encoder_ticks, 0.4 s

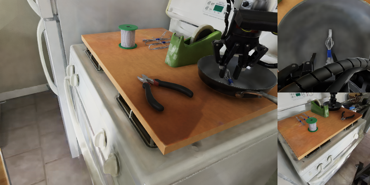R joints -8 31 -8 -80 4 110 -62, 682 -178 95, -2 0 -100, 70 -71 -1, 35. Camera 175 -368 336, 55 62 -56, 77 -64 5
1953,2405,1954,1142,2091,3302,1343,35

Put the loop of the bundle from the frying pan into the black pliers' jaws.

1947,2420,1955,1156,2094,3317,1327,34
